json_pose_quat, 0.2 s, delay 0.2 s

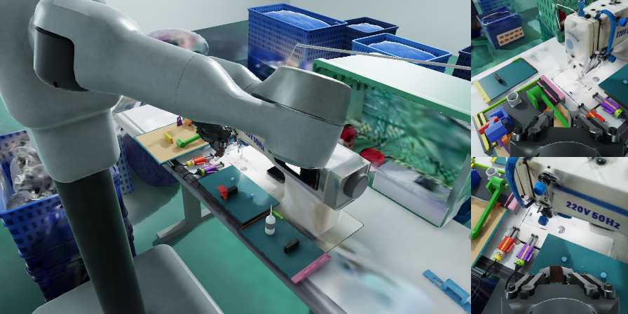R 342 -80 150, 36 26 -90, 42 -90 -9, 19. L 358 200 179, 62 -42 -66, -61 -79 -7, 23. Camera -124 -763 711, 50 65 -58, 80 -61 0
{"right": {"position": [0.342, -0.080, 0.150], "rotation": [0.091, -0.952, -0.202, -0.210], "gripper": 0.019}, "left": {"position": [0.358, 0.200, 0.179], "rotation": [0.101, 0.859, -0.307, 0.397], "gripper": 0.023}}

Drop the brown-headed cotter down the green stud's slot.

{"right": {"position": [0.327, -0.031, 0.171], "rotation": [0.162, -0.935, -0.247, -0.195], "gripper": 0.011}, "left": {"position": [0.336, 0.195, 0.178], "rotation": [0.108, 0.801, -0.374, 0.455]}}
